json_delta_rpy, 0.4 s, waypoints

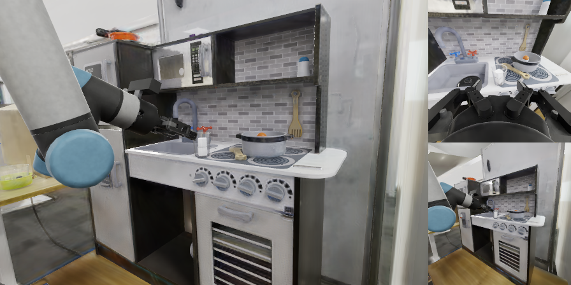R 623 2 71, 90 -10 -42, -11 -99 0, 85. Camera 175 -437 150, 79 59 -16, 59 -80 -4

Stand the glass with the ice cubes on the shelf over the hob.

{"arm": {"position": {"x": 62.1, "y": -5.9, "z": -25.1}}}
